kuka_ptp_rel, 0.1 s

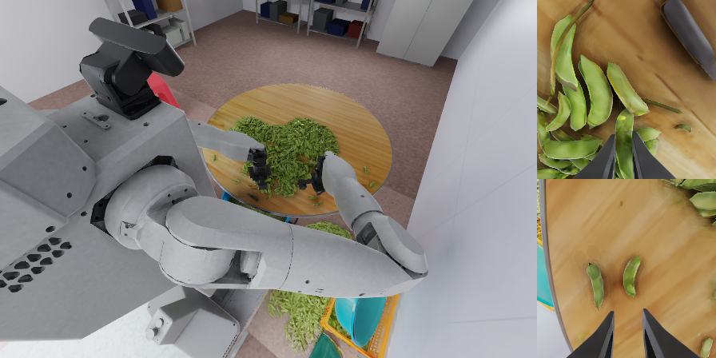R joints -54 -56 79 95 24 5 72, 537 -281 66, 0 0 -100, 71 70 0, 23. L joints 55 30 -89 -96 -28 22 76, 459 -4 28, -1 1 -100, -68 73 1, 13. Camera -49 -379 906, 50 32 -80, 54 -84 0

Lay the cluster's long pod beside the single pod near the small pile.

R: GRIP(23.7)
L: PTP_REL {A1 0.29, A2 0.19, A3 0.27, A4 -0.77, A5 -0.07, A6 0.38, A7 0.20}
L: GRIP(11.0)
